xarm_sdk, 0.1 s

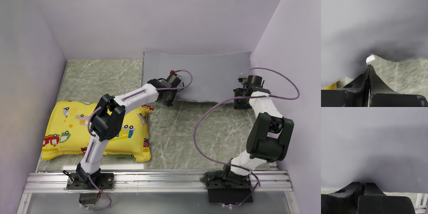R 338 -388 95, 46 -3 -89, -6 -100 0, 0. L 374 -45 80, 46 -22 -86, -41 -91 1, 0. Camera -175 6 965, 51 -1 -86, -1 -100 1
right.set_servo_cartesian([337.7, -387.6, 94.5, -179.7, -27.7, -3.7])
right.set_gripper_position(0)
left.set_servo_cartesian([373.8, -45.2, 80.3, 179.0, -30.9, -23.8])
left.set_gripper_position(0)

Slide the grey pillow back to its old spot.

right.set_servo_cartesian([331.4, -388.0, 97.2, -179.9, -27.1, -4.0])
left.set_servo_cartesian([370.8, -44.4, 85.8, 178.8, -31.1, -23.8])
